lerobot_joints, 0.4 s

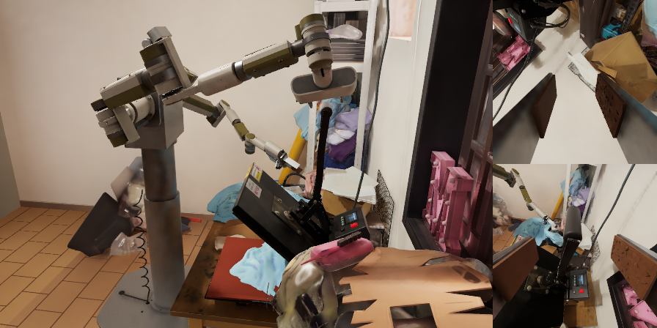R joints 22 55 -20 -28 -106 93, 641 -423 709, 15 89 -43, 98 -6 21, 75. L joints 38 44 -99 39 22 27, 594 135 296, 77 -57 -29, 23 67 -70, 40. Camera 532 -1494 905, -10 93 -34, 99 10 0
{"right_j1.pos": 22.4, "right_j2.pos": 54.8, "right_j3.pos": -19.6, "right_j4.pos": -28.0, "right_j5.pos": -105.5, "right_j6.pos": 93.1, "right_grip.pos": 90, "left_j1.pos": 37.7, "left_j2.pos": 44.5, "left_j3.pos": -99.2, "left_j4.pos": 39.4, "left_j5.pos": 22.2, "left_j6.pos": 27.4, "left_grip.pos": 48}

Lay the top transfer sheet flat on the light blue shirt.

{"right_j1.pos": 22.4, "right_j2.pos": 54.8, "right_j3.pos": -19.6, "right_j4.pos": -28.0, "right_j5.pos": -105.5, "right_j6.pos": 93.1, "right_grip.pos": 88, "left_j1.pos": 38.3, "left_j2.pos": 46.0, "left_j3.pos": -96.1, "left_j4.pos": 46.5, "left_j5.pos": 22.6, "left_j6.pos": 46.4, "left_grip.pos": 48}
